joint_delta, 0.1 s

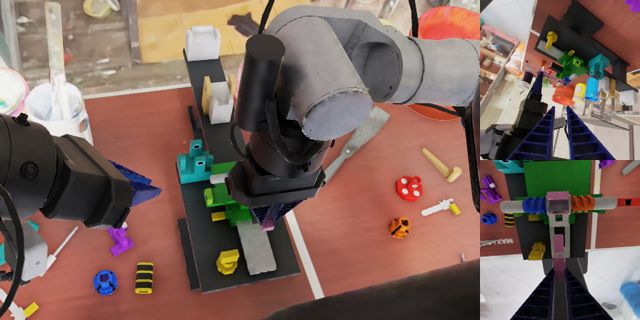R joints -83 -29 60 -103 -82 100 2, 287 0 256, 0 0 -100, -5 -100 0, 15. L joints -85 107 -85 -124 -36 -43 137, 310 161 361, 11 -67 -74, 86 43 -26, 18. Camera 38 198 856, 49 -26 -83, -28 -95 14

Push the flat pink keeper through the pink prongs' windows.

R497499499511498499486485 L500500500500500500500499
